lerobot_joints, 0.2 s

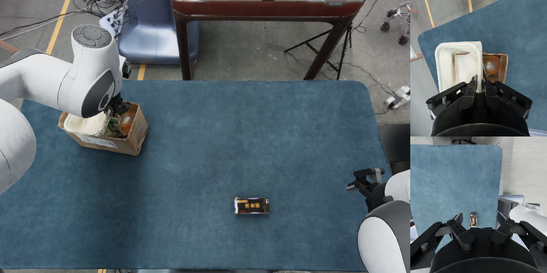R joints -6 -42 -11 -154 -8 112 32, 313 -358 321, 1 -1 -100, -100 -3 -1, 85. L joints -1 18 -1 -112 19 129 -50, 613 269 194, 2 25 -97, -17 -95 -25, 7. Camera 248 -31 867, 39 0 -92, 2 -100 0
{"right_j1.pos": -6.4, "right_j2.pos": -42.2, "right_j3.pos": -11.2, "right_j4.pos": -153.6, "right_j5.pos": -8.4, "right_j6.pos": 112.4, "right_j7.pos": 31.7, "right_grip.pos": 100, "left_j1.pos": -1.2, "left_j2.pos": 17.8, "left_j3.pos": -1.1, "left_j4.pos": -112.3, "left_j5.pos": 19.3, "left_j6.pos": 129.3, "left_j7.pos": -49.6, "left_grip.pos": 9}

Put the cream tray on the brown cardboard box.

{"right_j1.pos": -6.4, "right_j2.pos": -42.2, "right_j3.pos": -11.2, "right_j4.pos": -153.6, "right_j5.pos": -8.4, "right_j6.pos": 112.4, "right_j7.pos": 31.7, "right_grip.pos": 100, "left_j1.pos": -1.2, "left_j2.pos": 17.8, "left_j3.pos": -1.2, "left_j4.pos": -112.4, "left_j5.pos": 19.4, "left_j6.pos": 129.5, "left_j7.pos": -49.2, "left_grip.pos": 56}
